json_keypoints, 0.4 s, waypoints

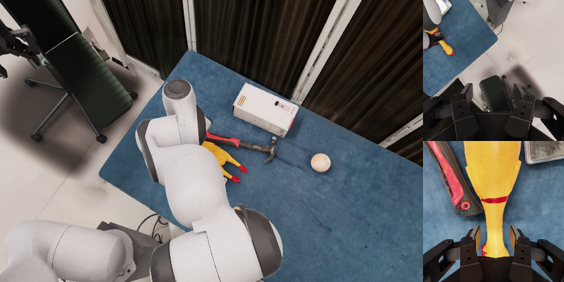R 445 268 45, 0 -1 -100, -100 7 0, 42. L 253 522 510, 0 0 -100, -79 61 0, 58. Camera 161 -19 1092, 28 18 -94, 55 -84 0
{"right": {"points": [445.3, 269.2, 164.7, 476.0, 266.4, 44.6, 413.7, 270.5, 44.8]}, "left": {"points": [253.3, 522.4, 630.2, 222.2, 545.8, 510.2, 284.3, 498.5, 510.3]}}

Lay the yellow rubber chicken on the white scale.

{"right": {"points": [445.5, 268.6, 150.7, 475.9, 266.5, 30.6, 413.7, 270.4, 30.9]}, "left": {"points": [254.4, 523.4, 629.7, 222.0, 545.7, 509.8, 284.0, 498.7, 509.6]}}
